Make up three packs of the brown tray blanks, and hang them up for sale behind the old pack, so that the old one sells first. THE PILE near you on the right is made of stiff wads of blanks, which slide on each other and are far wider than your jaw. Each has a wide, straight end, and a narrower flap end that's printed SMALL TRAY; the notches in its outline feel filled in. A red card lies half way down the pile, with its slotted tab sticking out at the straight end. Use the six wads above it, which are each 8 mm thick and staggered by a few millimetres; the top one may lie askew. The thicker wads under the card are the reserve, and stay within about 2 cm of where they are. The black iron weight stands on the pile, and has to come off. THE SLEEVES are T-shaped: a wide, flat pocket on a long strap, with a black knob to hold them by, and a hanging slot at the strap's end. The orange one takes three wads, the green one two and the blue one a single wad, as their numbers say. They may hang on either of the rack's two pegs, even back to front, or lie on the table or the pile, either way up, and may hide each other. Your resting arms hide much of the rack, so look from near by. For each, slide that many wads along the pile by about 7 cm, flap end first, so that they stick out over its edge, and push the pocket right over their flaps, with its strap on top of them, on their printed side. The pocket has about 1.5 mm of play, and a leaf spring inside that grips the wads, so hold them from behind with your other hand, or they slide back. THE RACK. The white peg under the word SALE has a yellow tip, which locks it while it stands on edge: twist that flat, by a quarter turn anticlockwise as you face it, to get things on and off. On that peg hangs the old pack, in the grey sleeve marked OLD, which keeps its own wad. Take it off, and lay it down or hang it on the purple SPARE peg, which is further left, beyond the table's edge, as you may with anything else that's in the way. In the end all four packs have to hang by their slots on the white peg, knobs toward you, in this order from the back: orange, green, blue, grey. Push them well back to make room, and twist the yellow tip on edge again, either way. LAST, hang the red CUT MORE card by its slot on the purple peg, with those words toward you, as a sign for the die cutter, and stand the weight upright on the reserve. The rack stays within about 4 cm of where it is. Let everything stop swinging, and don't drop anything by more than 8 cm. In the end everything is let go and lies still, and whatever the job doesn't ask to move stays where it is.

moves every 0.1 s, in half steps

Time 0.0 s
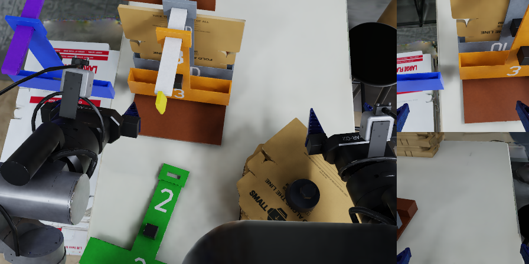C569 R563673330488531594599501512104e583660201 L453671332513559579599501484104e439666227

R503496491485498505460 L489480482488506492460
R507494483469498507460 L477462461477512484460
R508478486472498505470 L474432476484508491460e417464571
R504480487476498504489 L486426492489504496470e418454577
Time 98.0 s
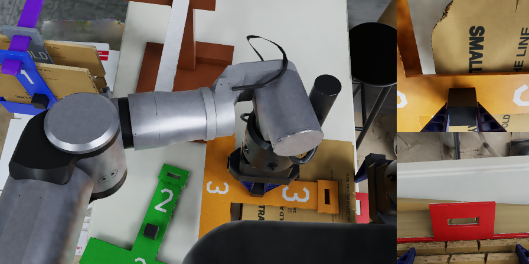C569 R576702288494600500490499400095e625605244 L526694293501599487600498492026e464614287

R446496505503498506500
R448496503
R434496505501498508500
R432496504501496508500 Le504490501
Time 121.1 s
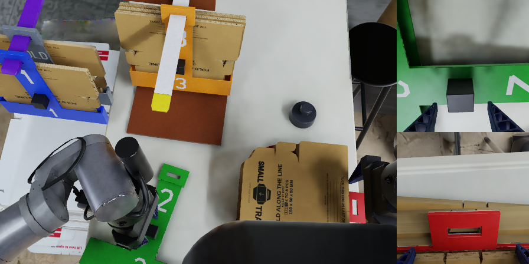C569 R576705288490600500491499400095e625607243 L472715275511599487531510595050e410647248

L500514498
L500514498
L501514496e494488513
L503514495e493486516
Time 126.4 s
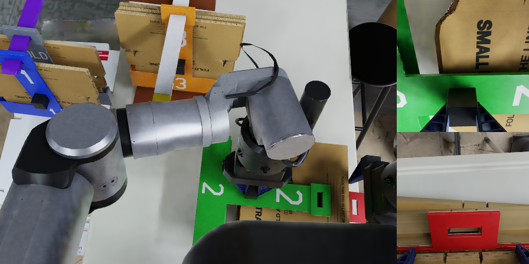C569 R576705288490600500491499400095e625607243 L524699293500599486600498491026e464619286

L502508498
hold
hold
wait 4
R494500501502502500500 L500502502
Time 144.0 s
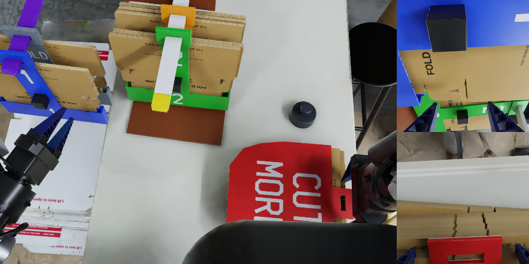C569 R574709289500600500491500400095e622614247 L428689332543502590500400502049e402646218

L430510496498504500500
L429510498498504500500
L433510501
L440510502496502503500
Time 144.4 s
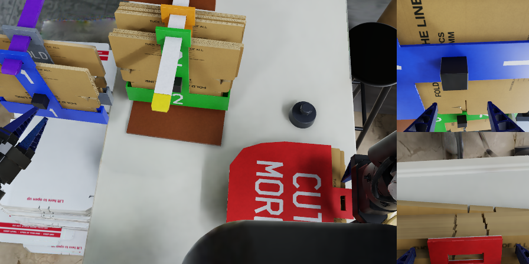C569 R574709289500600500491500400095e622614247 L414689332546502589500400502049e399644225

L460508501
L486510513
L505510519
L510508521
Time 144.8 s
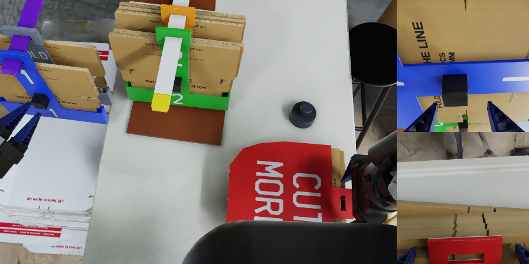C569 R574709289500600500491500400095e622614247 L412689336546503589500400503049e400644231

L507510517498500500500
L506510513
L506508509
L506510509
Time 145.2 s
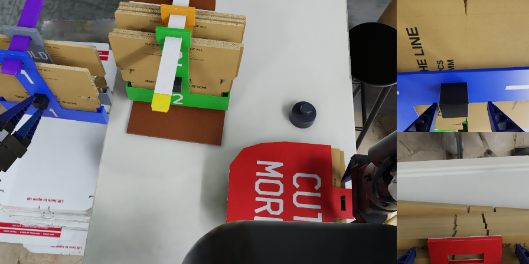C569 R574709289500600500491500400095e622614247 L413689339547503588500400503049e401644233

L504510510
L504510510
L503510506
L502508502
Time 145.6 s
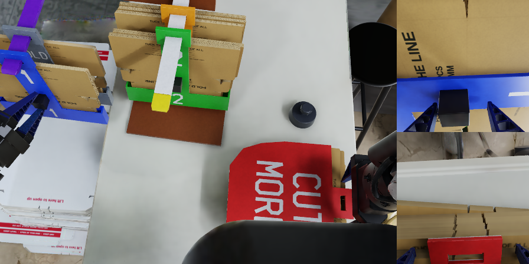C569 R574709289500600500491500400095e622614247 L414689341547503588500400503049e402645235

L500510498
L502508498
L502508498
L501508496
L499508496
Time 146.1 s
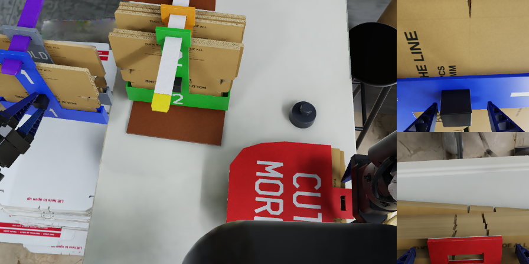C569 R574709289500600500491500400095e622614247 L414689341546503589500400503049e402645235

L500506498
hold
hold
hold
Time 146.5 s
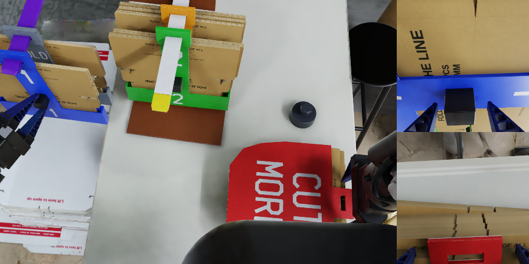C569 R574709289500600500491500400095e622614247 L414690340546504589500400504049e402645235

L500500500502502500460
L500500500502502500460
L498500500500500500473
L500496502500500500483
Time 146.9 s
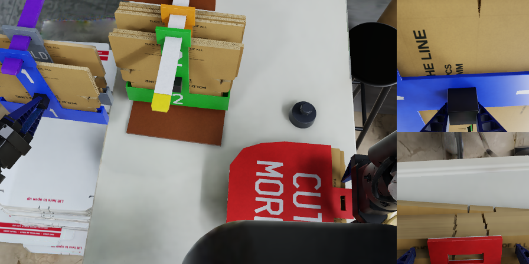C569 R574709289500600500491500400095e622614247 L414691340547504588501400504026e402645236

L498496500500500500483
L498496500502500498483
L496496474
L493496450
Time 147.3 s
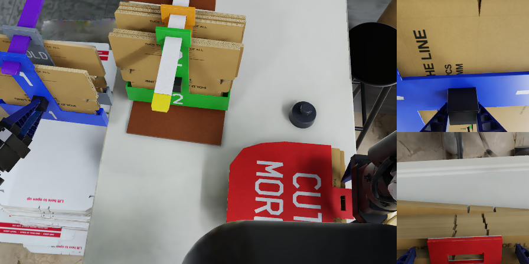C569 R574709289500600500491500400095e622614247 L414690337547503588500400503026e402645233

L489500435
L491500437
L525498455
L556498472
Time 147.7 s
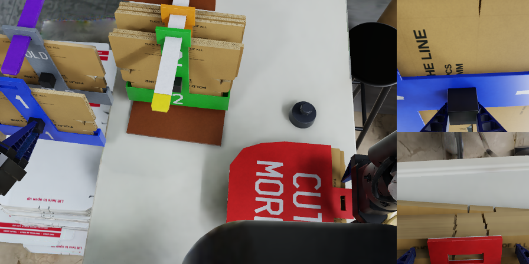C569 R574709289500600500491500400095e622614247 L415691326546504589501400504026e399644221

L576492481
L547496488
L547496488
L558498484
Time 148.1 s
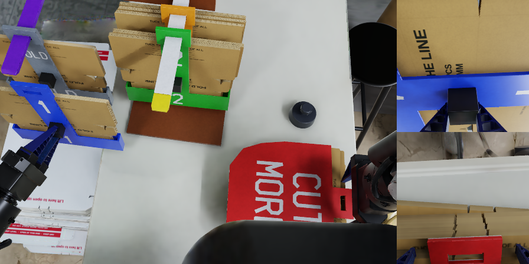C569 R574709289500600500491500400095e622614247 L427691324546503589500400504026e400644214

L575496479
L547496488
L547496488
L560500483
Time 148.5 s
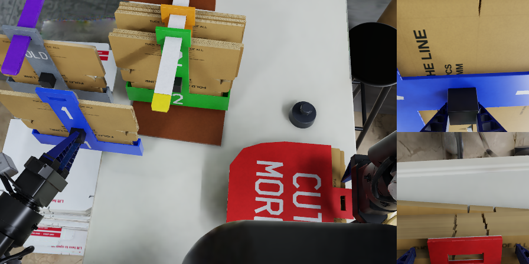C569 R574709289500600500491500400095e622614247 L438691321546503589500400503026e403646209

L575496479
L548496486
L548498486
L562500483
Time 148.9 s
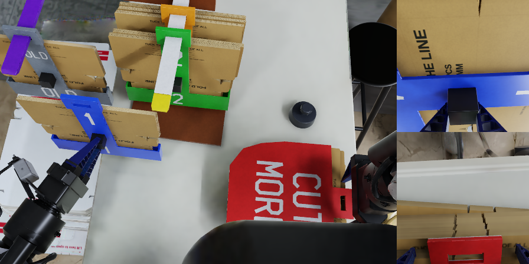C569 R574709289500600500491500400095e622614247 L449691318546503589500400503026e406648204

L577496478
L548496486
L548496486
L562498483
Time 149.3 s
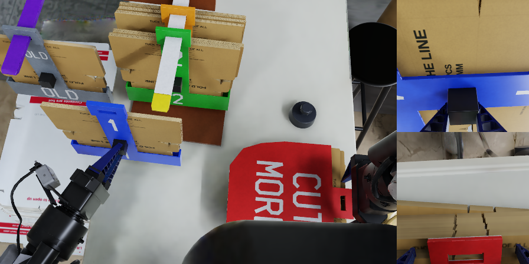C569 R574709289500600500491500400095e622614247 L460691315546503589501400503026e411651200

L578496480
L549496487e515508493
L543496489502502500490e513506496
L547498490
